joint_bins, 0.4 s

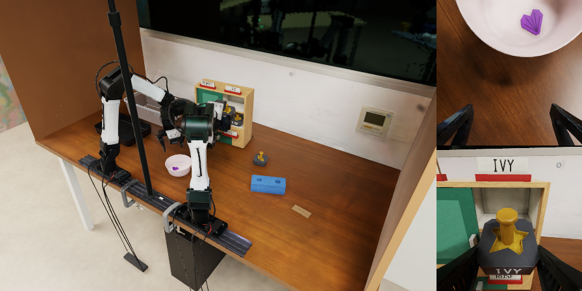R joints 31 94 35 58 25 0, 418 -80 225, 99 11 -2, 11 -99 0, 60. L joints -17 103 64 -53 14 102, 268 118 55, -13 -23 -97, -87 50 0, 81. Camera -598 -742 901, 67 47 -57, 57 -82 -1

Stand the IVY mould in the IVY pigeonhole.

120 144 153 119 121 130 54 128 128 128 128 128 128 224
